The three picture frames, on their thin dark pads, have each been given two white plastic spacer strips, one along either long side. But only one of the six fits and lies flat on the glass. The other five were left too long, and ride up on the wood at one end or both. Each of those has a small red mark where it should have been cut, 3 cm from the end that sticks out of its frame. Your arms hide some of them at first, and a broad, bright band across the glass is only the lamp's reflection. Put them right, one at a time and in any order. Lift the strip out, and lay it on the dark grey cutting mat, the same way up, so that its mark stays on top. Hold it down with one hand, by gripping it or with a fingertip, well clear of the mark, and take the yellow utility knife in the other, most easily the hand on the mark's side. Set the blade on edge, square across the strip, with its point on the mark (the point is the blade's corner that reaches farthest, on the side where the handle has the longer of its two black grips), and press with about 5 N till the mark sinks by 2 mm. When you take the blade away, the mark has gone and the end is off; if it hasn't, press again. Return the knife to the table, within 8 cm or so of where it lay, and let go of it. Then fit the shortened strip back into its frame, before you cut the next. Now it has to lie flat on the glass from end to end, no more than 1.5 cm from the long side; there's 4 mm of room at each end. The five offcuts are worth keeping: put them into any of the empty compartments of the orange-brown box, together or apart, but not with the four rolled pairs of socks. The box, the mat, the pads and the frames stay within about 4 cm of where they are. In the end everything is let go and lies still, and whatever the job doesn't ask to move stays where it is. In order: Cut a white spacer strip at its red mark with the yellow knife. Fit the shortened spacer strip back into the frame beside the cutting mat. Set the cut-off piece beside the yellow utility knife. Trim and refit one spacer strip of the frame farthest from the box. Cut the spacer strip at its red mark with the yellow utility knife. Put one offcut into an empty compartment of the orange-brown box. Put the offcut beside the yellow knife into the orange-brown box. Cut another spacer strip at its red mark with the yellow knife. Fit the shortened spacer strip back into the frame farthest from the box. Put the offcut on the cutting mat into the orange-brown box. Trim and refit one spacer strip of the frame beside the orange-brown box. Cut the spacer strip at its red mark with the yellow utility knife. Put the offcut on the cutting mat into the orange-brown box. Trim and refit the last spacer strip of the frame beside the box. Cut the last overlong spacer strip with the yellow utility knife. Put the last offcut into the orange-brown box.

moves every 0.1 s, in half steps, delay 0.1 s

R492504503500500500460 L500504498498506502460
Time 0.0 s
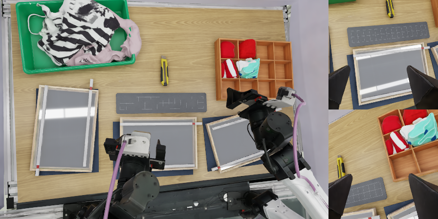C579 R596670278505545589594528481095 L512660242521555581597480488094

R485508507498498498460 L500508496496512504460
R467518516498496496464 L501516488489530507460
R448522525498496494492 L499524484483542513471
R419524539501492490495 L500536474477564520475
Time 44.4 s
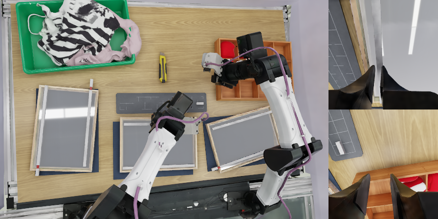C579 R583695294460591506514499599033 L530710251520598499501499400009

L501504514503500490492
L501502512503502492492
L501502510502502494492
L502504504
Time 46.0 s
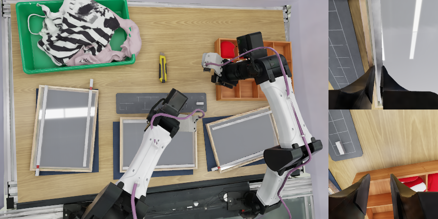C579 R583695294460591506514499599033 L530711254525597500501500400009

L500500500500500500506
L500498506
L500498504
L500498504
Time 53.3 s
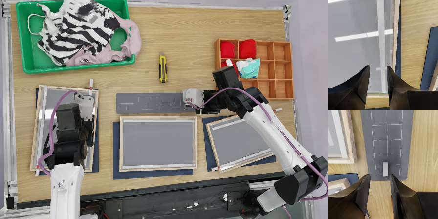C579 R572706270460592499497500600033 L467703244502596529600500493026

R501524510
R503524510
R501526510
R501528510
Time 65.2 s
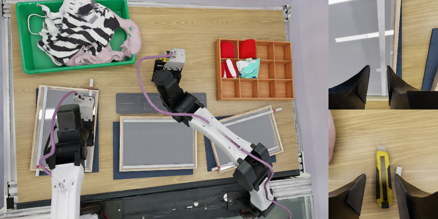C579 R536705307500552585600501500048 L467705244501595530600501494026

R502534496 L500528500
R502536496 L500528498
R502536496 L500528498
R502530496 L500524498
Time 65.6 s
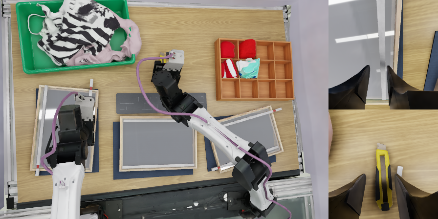C579 R536708307499552586600501500048 L467707244501595531600501494026

R502526494 L500520498
R502520496 L500514498
R502516496 L500512498
R502516496 L500512496
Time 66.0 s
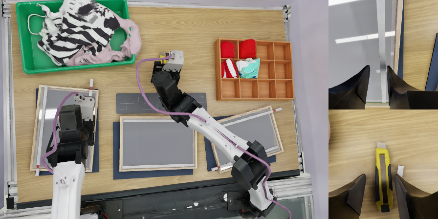C579 R536709307499552586600501500048 L467708245501595531600501494026

R502518494 L500512496
R502516494 L500512496
R502516494 L500508496
R502514494496498498500 L500504498
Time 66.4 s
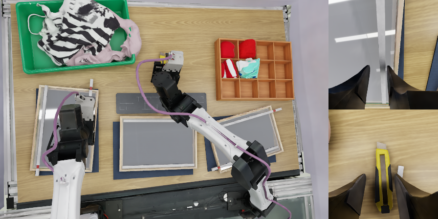C579 R536709307499551586600501500048 L467710244502596530600500494026

R502514494494498498500
R504514494494498498500
R503514492494498498500
R503514492494498498500
R503514492494498498500
R503514492494498498500
R503514492494498498500
R503512492494498498500
R503512492494498498500
R502512494
R502510494
R502510494
R502510494496498498460 L500500500500500500473
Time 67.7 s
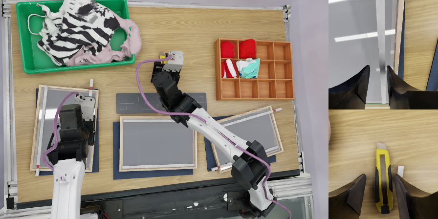C579 R536709307499550586600501501048 L467710244502596529600500494026

R502510494496498498460 L500500500500500500473
R498510494496498500464 L500500500500500500483
R498504496498500500474 L500500500500500500492
R498504498498500500474 L500500500500500500492
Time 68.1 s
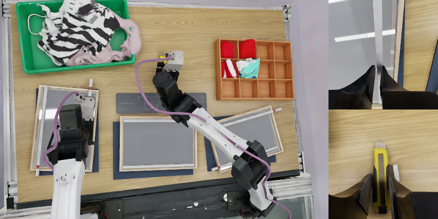C579 R537710307499551586600500501028 L467710244502596529600500494009

R498504498498500500474 L500500500500500500492
R498504498
R498504498
R498504498
R498504498
R498504498
R498504498
R498504498
R496504498
R496498498 L500492500
R498492498 L500486500
R498476496 L502470498
R500462496496500502490 L504454496
R509442489489504509490 L517436487500512500492
R519426483481508517490 L529422480502522500492
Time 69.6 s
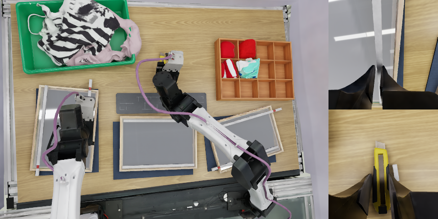C579 R537710307499553585600500501028 L467709243502596528600500494009

R532414474470516530490 L550424469504542500492
R542400473463524544490 L565434460504558500492
R552394471454538557490 L581454455502578500492
R556388474449548567490 L589472452500590500492
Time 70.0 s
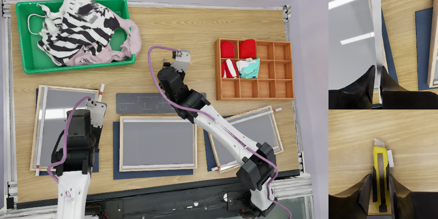C579 R542710300498570571600507496028 L474701239505596527597501477009

R554384474447558571490 L592484468498598500492
R548382471447562571490 L592492480496602500492
R540382471449566569490 L591494512496602500492
R534382470451568567490 L595490541496600500492
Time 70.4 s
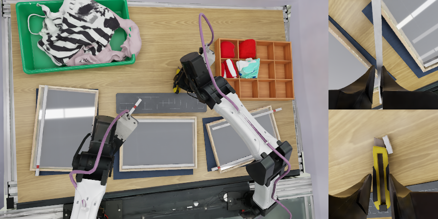C579 R554708294495590543590523463028 L488700235516597521577501436009

R530382472452572563490 L603484577500594498492
R528384476452574559490 L608482596504590498492
R527384480454576555490 L611484604504582496492
R525386484454576551490 L611488604502576496492
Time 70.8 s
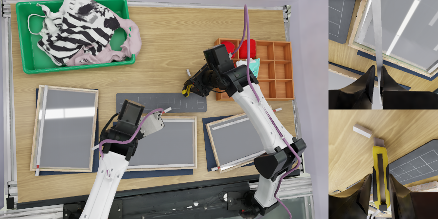C579 R562704287483598514564521427028 L503701246521597511542501409009

R527388486455576549490 L609494602500564496492
R527388484455576547490 L606498593498554496492
R531388484459574543490 L591506574496540496492
R534390478461568537490 L578512559496530498492
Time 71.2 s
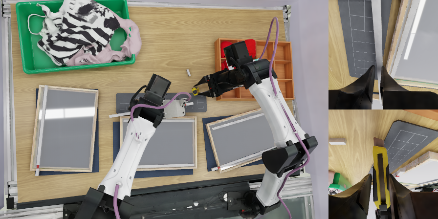C579 R569700281468594491529501404028 L519704265523597506515503401009

R529396482472558532490 L554518534496520498492
R525402488480548527490 L541520521496514496492
R516412495493532522490 L524518506496510496492
R510420501503522516490 L518514505498508494492
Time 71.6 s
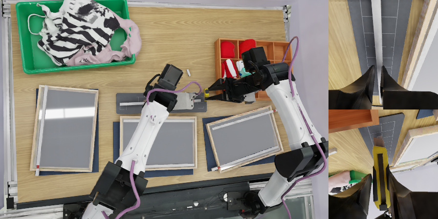C579 R576694276454586480502479402028 L526710271522598502507501400009

R498432506511510511490 L518506505500506494492
R488442505515504509490 L518504505501506492492
R474456504520498507490 L514508501500506494492
R464468502520494507490 L512512497498506496492
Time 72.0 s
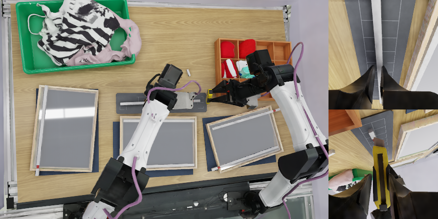C579 R577693274450584478497473404028 L527712272522597502506501400009

R460480503524492506490 L511512493496506496492
R449484507528490508490 L507514490494506498492
R453486511528492508490 L507514488494506498492
R462480521528494508490 L505514486494506500492
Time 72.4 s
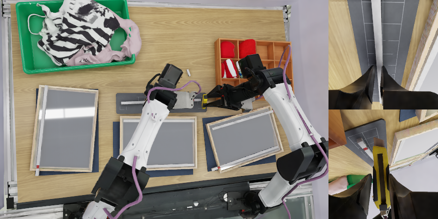C579 R574698269451583473501470405028 L528712272523597503506502400009

R474468532530498508490 L503512486494506500492
R480466533530500508490 L503512486494506500492
R480466533528500506490 L503512486494506500492
R482466533528500506490 L503512486494506500492
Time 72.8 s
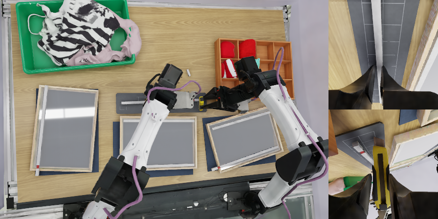C579 R572700268450583474502471404028 L528713273524597503506502400009

R482466533526498504490 L503510486494506500492
R482466533526498504490 L503508488494504500492
R482466533526498504490 L503508488494504500492
R482466533526498504490 L503508490494504500492
R482466533526498504490 L503508488494504500492
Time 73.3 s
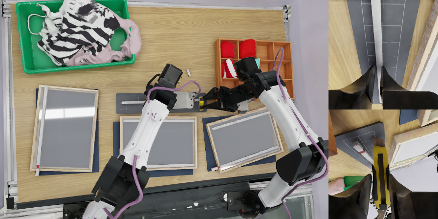C579 R572700268450583474502472404028 L528713273524597503506502400009

R486466529524500504490 L503508490494504500492
R496468524518500503490 L503508488494504500492
R503474514510502501490 L503508488494504500492
R506488506 L503508490494504500492
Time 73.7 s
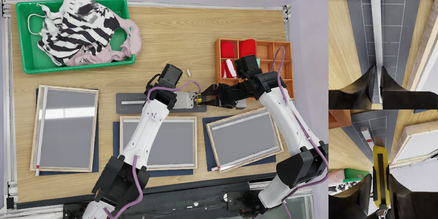C579 R569696272448584483504482402028 L528713273524597503506502400009

R506502498 L503508490494504500492
R506508494 L503508490494504500492
R506508494 L503508488494504500492
R504508494 L503508488494504500492
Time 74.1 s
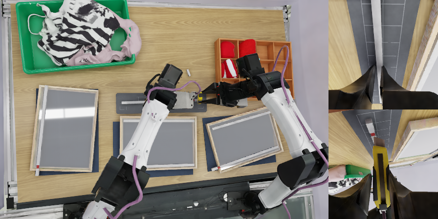C579 R569695273448584485504485401028 L528713273524597503506502400009

R503506492 L503508490494504500492
R501506492 L503508488494504500492
R500506494 L503508488494504500492
R502506494 L503506490494504500492
R502506496 L503506490494504500492
R500506498 L503508488494504500492
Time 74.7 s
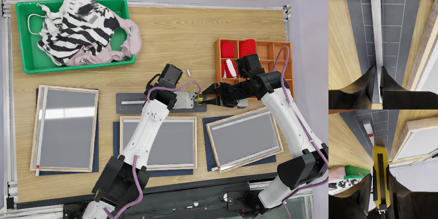C579 R569695272449584484504483401028 L528713273524597503506502400009

R500506498 L503506490494504500492
R500506498 L503508488494504500492
R500506498 L503508490494504500492
R500506498 L503506490494504500492
R498506506 L503508490494504500492
R497506512502500500490 L503508488494504500492
R497506514 L503508488494504500492
R497504514 L503508490494504500492
R497502514 L503508490494504500492
R497504512502500502490 L503508490494504500492
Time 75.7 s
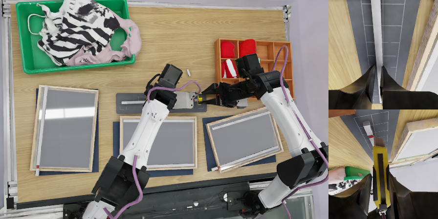C579 R569695273449584483504483402028 L528713273524597503506502400009

R499508510500500500490 L503508488494504500492
R499514508 L503508488494504500492
R500514506498500500490 L503508490494504500492
R500514506 L503506490494504500492
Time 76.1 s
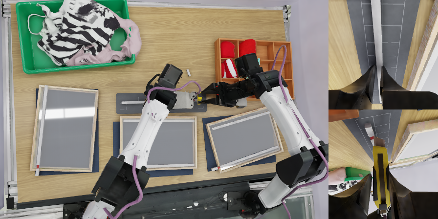C579 R569697273449584483504482402028 L528713273524597503506502400009

R500516506498500500490 L503508490494504500492
R500512506 L503508490494504500492
R499508508 L503506490494504500492
R499504508 L503506490494504500492
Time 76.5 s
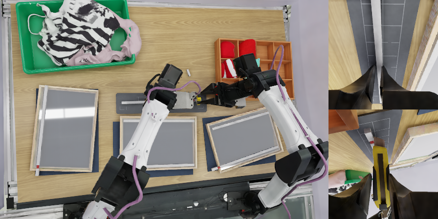C579 R569698273449584481504480402028 L528713273524597503506502400009

R499500508 L503508490494504500492
R499500508 L503508490494504500492
R499500508 L503506490494504500492
R502500506 L503508490494504500492
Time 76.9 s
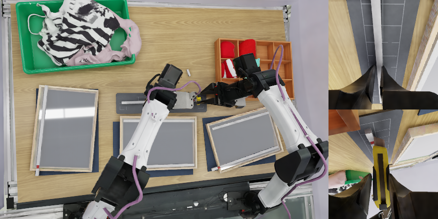C579 R569698273449584481504480402028 L528713273524597503506502400009

R502502504 L503508490494504500492
R502502504 L503508490494504500492
R502502504 L503506490494504500492
R502500504 L503508490494504500492
R500500504 L503508490494504500492
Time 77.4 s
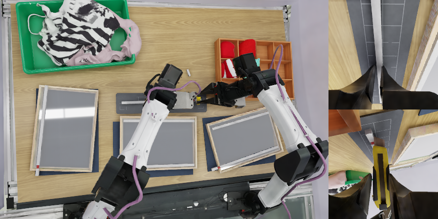C579 R569699273449584481504480402028 L528713273524597503505502400009

R500498504 L503508490494504500492
R500498504 L503508490494504500492
R500498504 L503508490494504500492
R500498504 L503508490494504500492
R500498504 L503508490494504500492
R500498504 L503508490494504500492
R500498504 L503508490494504500492
R500498504 L503508490494504500492
R500498504 L503508490494504500492
R500498504 L503508490494504500492
L503506490494504500492
L503508490494504500492
R500494502 L503508490494504500492
R500488502502500502490 L503508490494504500492
R500484502504500502490 L503508490494504500492
R498480504 L503508490494504500492
R498480504506500502490 L503508490494504500492
R498480504 L503508490494504500492
R500482504 L503508490494504500492
R500482506 L503506490494504500492
R500482506 L503508490494504500492
R500482506 L503508490494504500492
R500486504 L503506490494504500492
R500490504 L503508490494504500492
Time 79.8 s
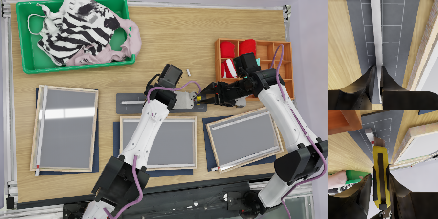C579 R569698273449584481503480402028 L528713273524597503505502400009

R500494504504500500490 L503508490494504500492
R500496504 L503508490494504500492
R500496504 L503508490494504500492
R500496504 L503506490494504500492
R500496504 L503506490494504500492
R500496504 L503508490494504500492
R500496502 L503506490
R500496502 L503506490
R500496504 L503506490494502500492
R500496502 L503506490
R500492502 L503508490494502500492
R500490504 L503506490494502500492
R500486502 L503508490494502500492
R500482504506500502490 L503506490494502500492
R500482504 L503508490494502500492
R498482502 L503506490494502500492
R500484504 L503506490494502500492
R498484506 L503506488494502500492
R500488500 L503508490494502500492
R499492484494498500490 L503506490494502500492
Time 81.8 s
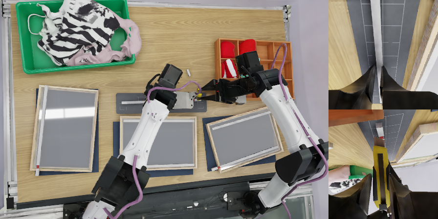C579 R569697277448584487503487401028 L528713273524597503505502400009

R498498476490498497490 L503508488494502500492
R500500474488498497490 L503506490494502500492
R500504472486498497490 L503506490
R500506472484498497490 L503508488494502500492
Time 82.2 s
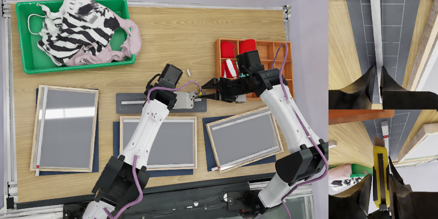C579 R569697278447584489503489401028 L528713273524597503505502400009

R500506470484498497490 L503508490
R500506472484498497490 L503506490
R500506472484498497490 L503506490
R500506470484498497490 L503508490
R500506470484498497490 L503506490
R500506470484498497490 L503508490
R500506470484498497490 L503506490
R500506474486498497490 L503506490
R500506478488498497490 L503506490
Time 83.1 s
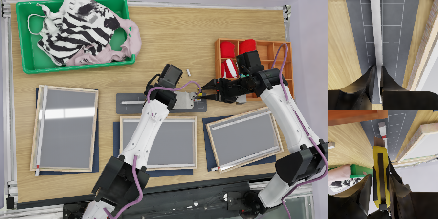C579 R569697277448584487503486401028 L528713273524597503505502400009

R499506486492500497490 L503506490
R499504492 L503506490
R500506498 L503506490
R500504500 L503508490
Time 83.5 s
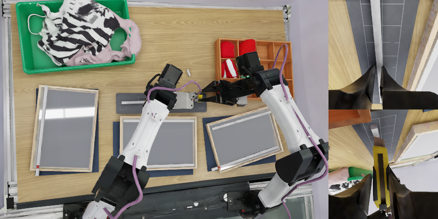C579 R570697275449584484503483402028 L528713273524597503505502400009

R500504500 L503506490
R500504500 L503506490
R500504500 L503506490
R500504500 L503506490
R500504500 L503506490
R500504500 L503506490
R500504500 L503506490
R500504500 L503506490
R500504500 L503506490
R500504500 L503506490
R500504500 L503506490
R500504500 L503506490
R496502496500498500490 L503506490
R493500491 L503506490
R493500491 L503506490
R492498493 L503506490
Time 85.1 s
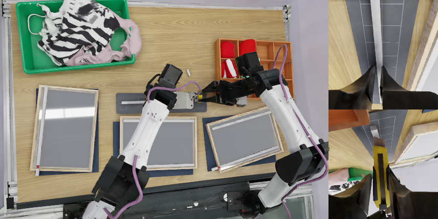C579 R570697275449584483502482402028 L528713273524597503505502400009

R494498496 L503508490
R496498498500498500490 L503506490
R496502498 L503506490
R496504498 L503506490
R496504498 L503506490
R496504498 L503508490
R496504498 L503506490
R496504498 L503506490
R496504498 L503506490
R496504498 L503506490
R498502498 L503506490
R498504498 L503506490
R498504498 L503506490
L503506490
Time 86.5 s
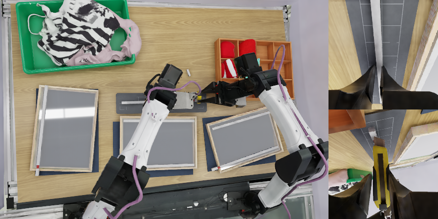C579 R569698274449584483503482402028 L528713273524597503505502400009

L503508490
L503508490
L503506490
L503506490
R500492500500500500490 L503506490
R498480500504498502490 L503506490
R498470500506498502490 L503508490
R498460500510498503490 L503506490
R498460500508498503490 L503506490
R498462500508500503490 L503506490
R498462502508500503490 L503506490
R500462502508500503490 L503506490
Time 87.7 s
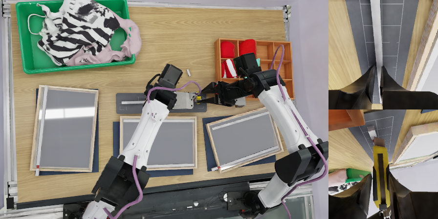C579 R569698274449584483504482402028 L528713273524597503505502400009

R500462502508500503490 L503506490
R502462502508500503490 L503506490
R502462502508500503490 L503506490
R502464502508500503490 L503506490
R500474502 L503506490
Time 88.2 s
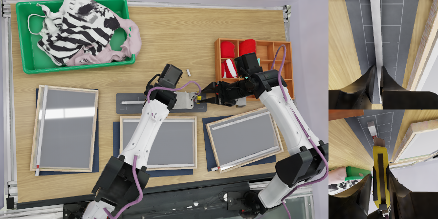C579 R569696274448584484504484401028 L528713273524597503505502400009

R500488502 L503506490
L503506490
R500504502 L503506490
R500504504 L503506490
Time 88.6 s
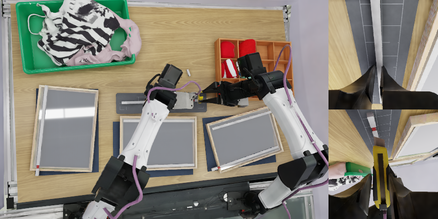C579 R569693274448584486504486401028 L528713272524597503505502400009

R500504504 L503506490
R500504504 L503508490
R500506502 L503506490
R500508500 L503506490
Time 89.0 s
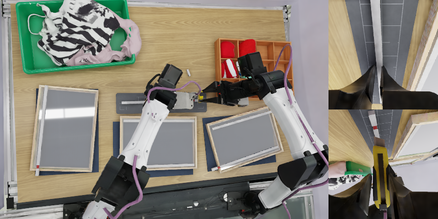C579 R569692274448584486504486401028 L528713272524597503505502400009

R500508500 L503506490
R500508500 L503506490
R500508500 L503506490
R500508500 L503506490
R500508500 L503506490
R500506500 L503506490
R500506500 L503506490
R500506500 L503506490
R500506496498502502490 L503500490
R498504494498502504490 L503492490
R495502488499504508490 L499486484496504500492
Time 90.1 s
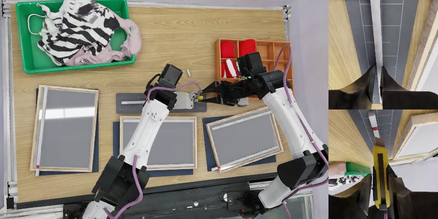C579 R569693274448584486504486401028 L528713272524597503504502400009

R491498481499506512490 L496482476496506500492
R489492479501508514490 L490482463496508500492
R487474483505510518490 L487482451496512500492
R485456489511512519490 L485486451494510500492
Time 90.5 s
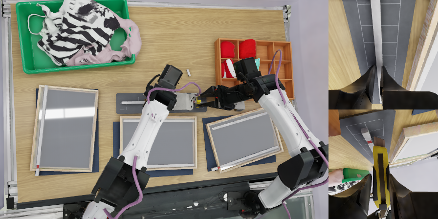C579 R568699270446582482504481402028 L528713271524597502502502400009

R483450491513512521490 L485490459494506500492
R482452497515512521490 L488496469494504502492
R480456497513512521490 L490502471494502502492
R480464495511510521490 L490504473492500501492
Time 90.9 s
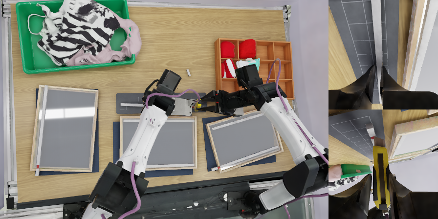C579 R567697267440579485500482402028 L527713269525597502498503400009

R482470493507508519490 L490508475492500501492
R484476497507506515490 L490508475492498501492
R486480501507504513490 L490506475492498501492
R488478501507504511490 L490508475492498501492
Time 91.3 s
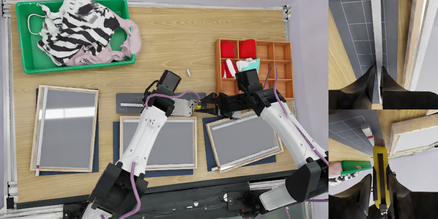C579 R566698265436576487498482402028 L527713269525597503498504400009

R490478501507504509490 L490508475490498503492
R492480499506502506490 L490508475490498503492
R492476499506502506490 L490506475490498503492
R492474499506502506490 L492506475490498503492
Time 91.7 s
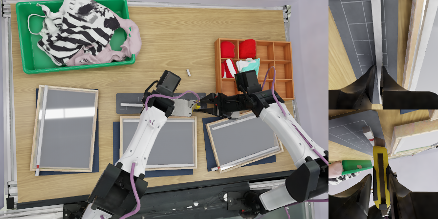C579 R566699266435575489498483401028 L527713269525597503498504400009

R492474499506502506490 L490506475490498503492
R492474497506502506490 L490506475490498503492
R492474497506502506490 L490508475490498503492
R492474497506502506490 L490506475490498503492
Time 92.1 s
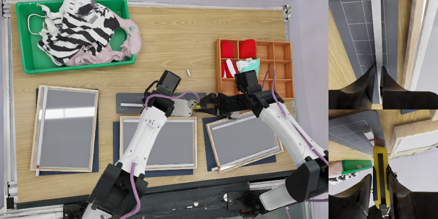C579 R566699266435575489498484401028 L527713269525597503498504400009

R492474499504502504490 L490506475490498503492
R494478500 L490506475490498503492
R496488500 L490508475490498503492
L490506475490498503492
